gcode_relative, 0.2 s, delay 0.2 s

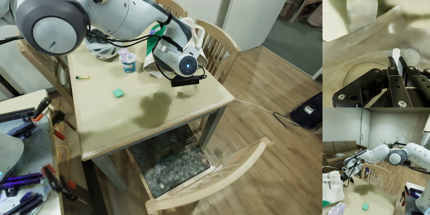R 811 189 52, 39 72 -57, -91 40 -11, 9. Camera 361 -421 590, 31 55 -78, 87 -49 0

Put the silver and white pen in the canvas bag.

G91 G1 X0.6 Y0.7 Z-0.3 A0.1 B-0.3 C-0.3 S0.4
